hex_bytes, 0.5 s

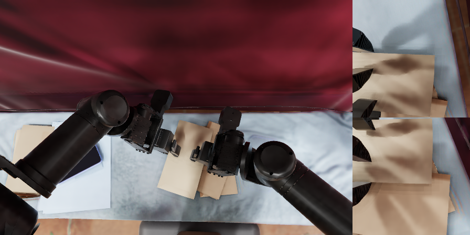R 45 752 121, -25 96 9, 92 26 -30, 32. L -48 753 148, 28 96 -10, 91 -30 -29, 26. Camera 797, -4 94 33, 100 4 0

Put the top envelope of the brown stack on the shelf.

6FB5529448C47AD724AE36A750979A7F686671BBB1
